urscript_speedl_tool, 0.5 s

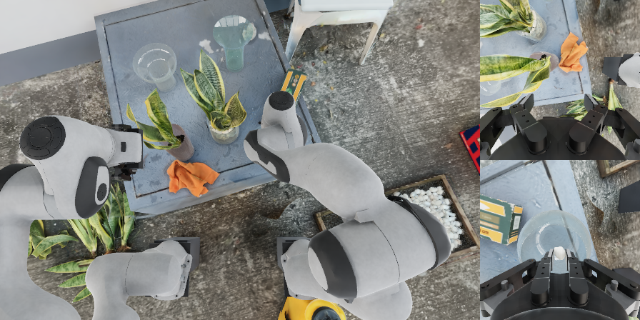R 98 949 331, -1 100 -1, -7 -1 -100, 20. L -317 673 196, -2 98 20, 2 20 -98, 85. Camera 1394, -2 97 26, 100 2 0

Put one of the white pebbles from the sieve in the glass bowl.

speedl(in_tool([0.001, 0.001, 0.033, 0.00, 0.00, 0.00]), a=5) # right
rq_move(254) # right
speedl(in_tool([0.000, 0.000, 0.000, 0.00, 0.00, 0.00]), a=5) # left
rq_move(0) # left
